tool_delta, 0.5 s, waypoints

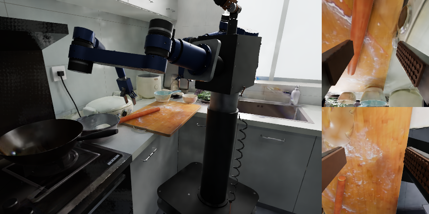R 174 302 1350, 0 100 1, 86 0 -51, 71. L -203 362 1156, 17 94 29, -86 0 51, 57. Camera 490, 0 32 95, 100 0 0

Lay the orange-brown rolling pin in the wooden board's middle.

R500500500500500500501 L522473517509499527501
